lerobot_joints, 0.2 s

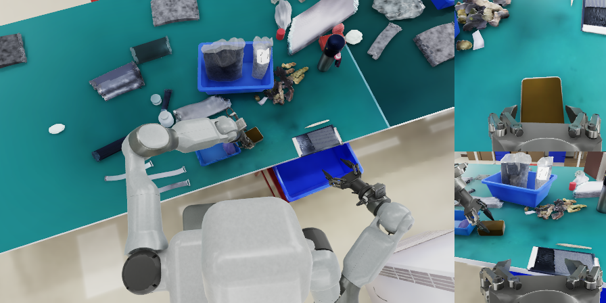R joints 84 -73 -86 117 5 -30 -80, 304 -437 196, 75 35 -56, 42 -91 -1, 89. L joints 153 86 -78 -72 -99 23 0, 510 -142 33, 20 -44 -87, -91 -40 0, 81. Camera 55 -4 1326, 29 -2 -96, -9 -100 -1
{"right_j1.pos": 83.9, "right_j2.pos": -73.0, "right_j3.pos": -86.3, "right_j4.pos": 116.9, "right_j5.pos": 5.0, "right_j6.pos": -29.9, "right_j7.pos": -80.0, "right_grip.pos": 100, "left_j1.pos": 153.2, "left_j2.pos": 86.4, "left_j3.pos": -78.1, "left_j4.pos": -72.0, "left_j5.pos": -99.0, "left_j6.pos": 22.8, "left_j7.pos": -0.1, "left_grip.pos": 91}

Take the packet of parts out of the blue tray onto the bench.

{"right_j1.pos": 83.9, "right_j2.pos": -73.0, "right_j3.pos": -86.3, "right_j4.pos": 116.9, "right_j5.pos": 5.0, "right_j6.pos": -29.9, "right_j7.pos": -80.0, "right_grip.pos": 100, "left_j1.pos": 153.1, "left_j2.pos": 86.5, "left_j3.pos": -78.2, "left_j4.pos": -71.9, "left_j5.pos": -99.0, "left_j6.pos": 22.9, "left_j7.pos": 0.0, "left_grip.pos": 93}
